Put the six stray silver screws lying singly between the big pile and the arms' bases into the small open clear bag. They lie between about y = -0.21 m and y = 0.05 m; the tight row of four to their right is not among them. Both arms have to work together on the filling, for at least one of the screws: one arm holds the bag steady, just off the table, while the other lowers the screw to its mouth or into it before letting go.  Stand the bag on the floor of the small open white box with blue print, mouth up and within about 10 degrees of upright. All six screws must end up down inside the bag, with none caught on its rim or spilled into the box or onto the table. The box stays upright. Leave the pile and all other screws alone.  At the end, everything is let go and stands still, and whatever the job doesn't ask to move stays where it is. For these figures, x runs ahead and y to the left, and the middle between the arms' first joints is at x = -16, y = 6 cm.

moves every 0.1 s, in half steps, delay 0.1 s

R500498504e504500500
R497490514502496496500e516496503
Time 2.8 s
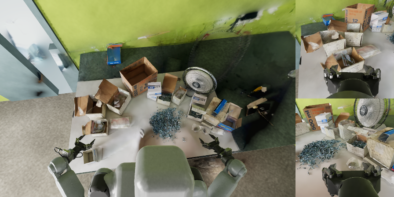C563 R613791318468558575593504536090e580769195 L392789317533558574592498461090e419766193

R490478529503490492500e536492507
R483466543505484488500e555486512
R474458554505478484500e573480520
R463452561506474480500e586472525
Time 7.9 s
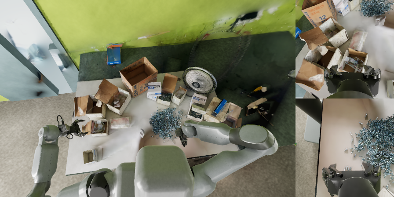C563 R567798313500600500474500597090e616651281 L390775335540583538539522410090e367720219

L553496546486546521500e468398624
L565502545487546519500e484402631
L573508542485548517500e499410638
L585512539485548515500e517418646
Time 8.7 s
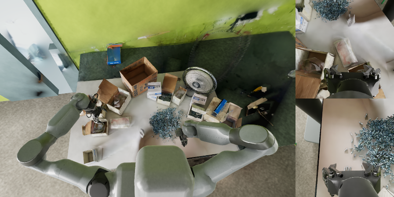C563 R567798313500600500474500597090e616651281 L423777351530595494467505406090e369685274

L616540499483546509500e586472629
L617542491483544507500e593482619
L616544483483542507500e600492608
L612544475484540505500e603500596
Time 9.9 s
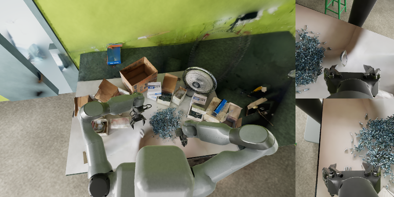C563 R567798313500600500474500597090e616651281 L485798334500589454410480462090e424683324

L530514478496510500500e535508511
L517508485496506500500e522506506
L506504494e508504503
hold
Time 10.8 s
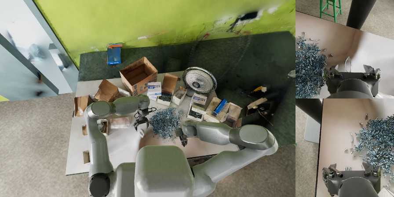C563 R567798313500600500474500597090e616651281 L491801330497587451408479468085e430685326

L499508492500500500460
L499510492500500500460
L499510492500500500469
L497510492500500500481
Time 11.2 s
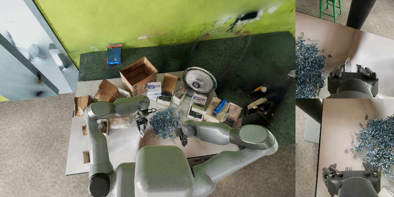C563 R567798313500600500474500597090e616651281 L491802329497587451407479468030e430685326

L496510494500500500494
L496510496
L496516496
L496518496
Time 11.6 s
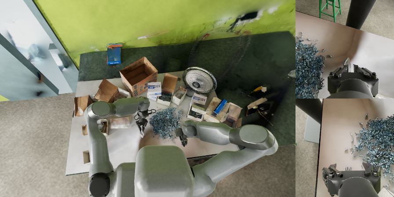C563 R567798313500600500474500597090e616651281 L490804328497587451407479469018e430686326

L496516496
L496514498
L498512500
L498512500
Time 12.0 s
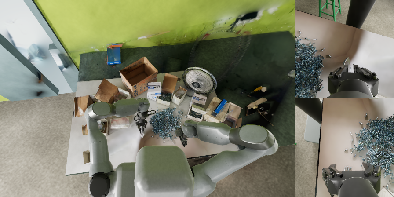C563 R567798313500600500474500597090e616651281 L490807327497587451407479469018e430688326

L498512502
L498512500e492516499
L498508502e490514499
hold
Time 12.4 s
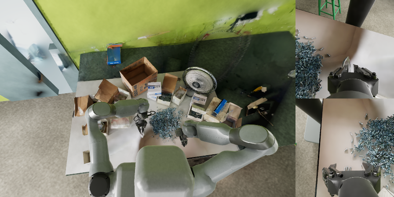C563 R567798313500600500474500597090e616651281 L489809327497587451407479469018e430690327

hold
hold
hold
L500500500500500500483
L500500500500500500483
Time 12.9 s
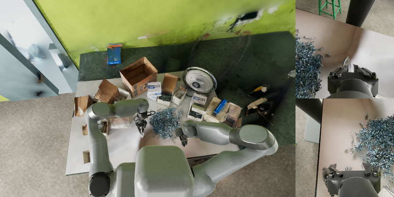C563 R567798313500600500474500597090e616651281 L489809327497587451407479468014e429691326

L500500500500500500491
hold
hold
hold
R497514508500514500460
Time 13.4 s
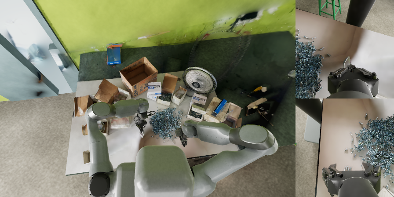C563 R567798313500600500474500597090e616652282 L489809327497587451407479469002e429691326

R493528513500528500460
R488534519500532502460
R489536517500532502460e479514542
R488536519500534502465e470506548
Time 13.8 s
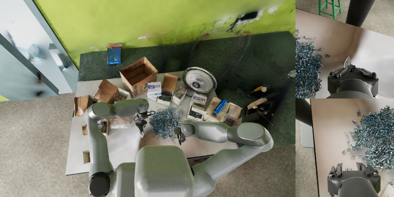C563 R565803316500600500493500600043e617657286 L489809327497587451407479469002e429691326

R499536518500532498477
R497532516500532498491
R491530511500534500500e483516533
R491530509500520502500e465500537
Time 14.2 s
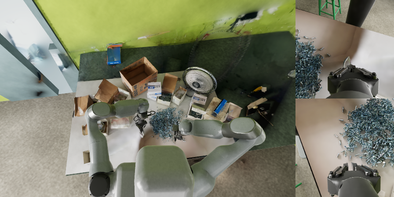C563 R564810319500600500518500598015e614661293 L489809327497587451407479469002e429691326

R502528506
R504524504500502498500
R500520502e460490531
R498516504e447478534
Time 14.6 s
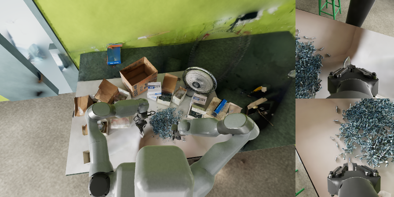C563 R563815320500600500524500597015e609661299 L489809327497587451407479469002e429691326

R508512505
R506512506
R500512502500502500500e462490521
R500512504e456486525
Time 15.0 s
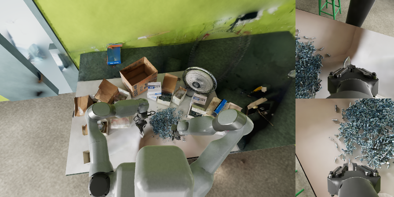C563 R563817320500600500525500597015e603660303 L489809327497587451407479469002e429691326

R506508504
R504504504
hold
hold
